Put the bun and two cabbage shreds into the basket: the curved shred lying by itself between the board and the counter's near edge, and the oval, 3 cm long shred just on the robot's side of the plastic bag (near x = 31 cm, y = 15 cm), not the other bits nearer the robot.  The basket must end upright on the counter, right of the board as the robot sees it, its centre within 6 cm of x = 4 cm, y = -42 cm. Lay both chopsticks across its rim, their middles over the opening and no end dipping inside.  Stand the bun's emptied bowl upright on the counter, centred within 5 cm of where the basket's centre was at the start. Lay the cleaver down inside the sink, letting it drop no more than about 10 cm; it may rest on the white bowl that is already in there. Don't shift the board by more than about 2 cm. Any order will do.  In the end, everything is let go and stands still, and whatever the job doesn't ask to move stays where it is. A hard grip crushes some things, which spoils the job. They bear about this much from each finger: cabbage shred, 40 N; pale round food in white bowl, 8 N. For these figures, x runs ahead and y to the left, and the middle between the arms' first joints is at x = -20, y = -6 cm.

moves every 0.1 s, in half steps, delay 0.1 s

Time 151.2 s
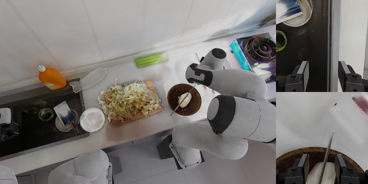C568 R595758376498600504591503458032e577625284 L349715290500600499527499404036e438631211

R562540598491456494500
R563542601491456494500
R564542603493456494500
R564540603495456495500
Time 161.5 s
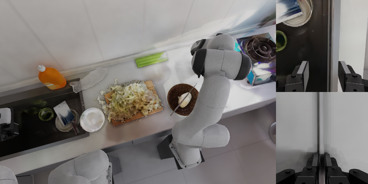C568 R622790420500600500597500524006e581651342 L349715290500600499527499404036e438631211

hold
R500484502
R500468502
R495426497500502500494
R491388487498504500494
R477364467498514500494
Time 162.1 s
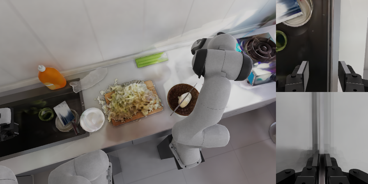C568 R621784421499600500597501524006e580648338 L349715290500600499527499404036e438631211

R465354450497522497494
R445374424497534495494
R429396407497542495494
R424438400497546495494
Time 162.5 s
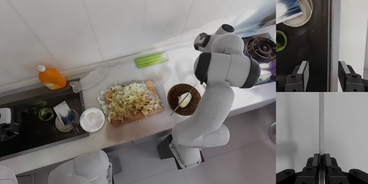C568 R613763413499600500600501508006e577636323 L349715290500600499527499404036e438631211

R428470401499546498494
R435492407499546498494
R443500415499546496494
R448500421501546494494
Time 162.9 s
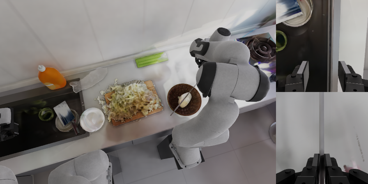C568 R602761398497600498599502486006e575629309 L349715290500600499527499404036e438631211

R447498426502546492494
R444494428504546493494
R442492427503546495494
R442490429505544495494
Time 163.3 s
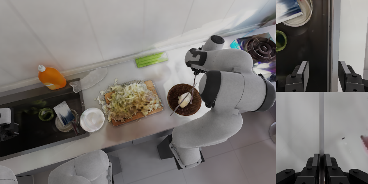C568 R594762388498600497595501467006e575627300 L349715290500600499527499404036e438631211

R441488431505544495494
R441488431507544496494
R439488433507546496494
R443500434507540496494
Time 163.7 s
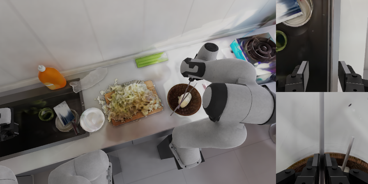C568 R584762377498600496586500448006e575625289 L349715290500600499527499404036e438631211

R449508442507534496494
R459514450505526495494
R471514462505522495494
R486506482506516493494
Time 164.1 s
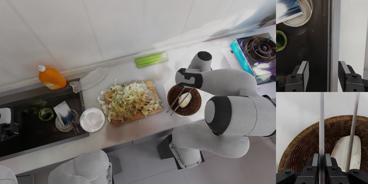C568 R575765366498600497577500437006e575625281 L349715290500600499527499404036e438631211

R495508495506510493494
R500512502507508496494
R501514504507506496494
R502516507505506495494
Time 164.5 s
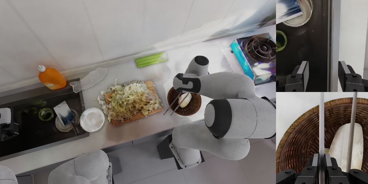C568 R574767363498600498576500436006e575625280 L349715290500600499527499404036e438631211

R502514509503506495494
R503516513503506495494
R504520516503506495494
R506524518503504495494
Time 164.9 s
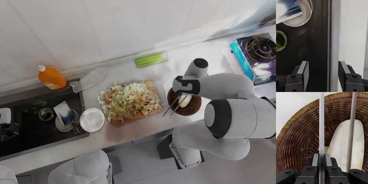C568 R573768362498600499576501435006e575624281 L349715290500600499527499404036e438631211

R508522518501504494494
R508520518501504494494
R507518520501504496494
R507514522501504496494
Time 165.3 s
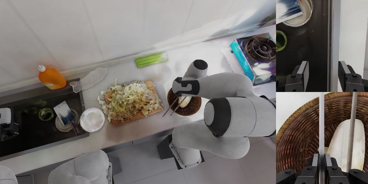C568 R573770362498600499576501435006e575624282 L349715290500600499527499404036e438631211

R507512520501504496494
R507512522501504496494
R507510522501504496494
R507510520501504496494
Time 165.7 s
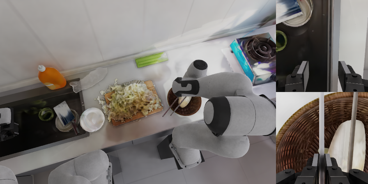C568 R573770362498600500576501435006e574624283 L349715290500600499527499404036e438631211

R506508516
R505504514
R502502509
R501498504
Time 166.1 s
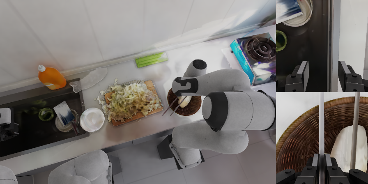C568 R574772364500600500575500434006e574625286 L349715290500600499527499404036e438631211

R498496501
R497496497
R497496497
R497496495
R499496496
R499496496
R499496496
R499496496
R499496496
R499496496
R499496496
R499496496
R499496496
R499496496
R499498496
